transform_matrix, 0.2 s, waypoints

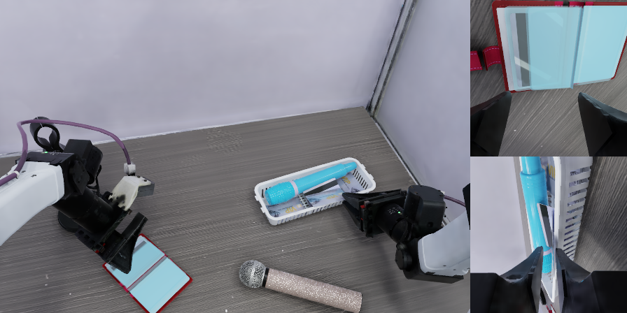R 405 -347 57, 91 3 -42, -42 -7 -90, 13. L 371 151 54, -2 -39 -92, -76 -59 26, 73. Camera -41 5 741, 67 -14 -73, -20 -98 1
right matrix: 0.053 -0.421 0.906 0.405 -0.997 -0.070 0.026 -0.347 0.052 -0.904 -0.423 0.057; gripper: 0.013
left matrix: 0.650 -0.760 -0.018 0.371 -0.705 -0.594 -0.387 0.151 0.283 0.264 -0.922 0.054; gripper: 0.073

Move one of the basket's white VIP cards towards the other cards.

right matrix: 0.053 -0.420 0.906 0.407 -0.997 -0.077 0.022 -0.344 0.060 -0.904 -0.422 0.053; gripper: 0.012
left matrix: 0.649 -0.760 -0.020 0.370 -0.708 -0.594 -0.383 0.151 0.279 0.262 -0.924 0.054
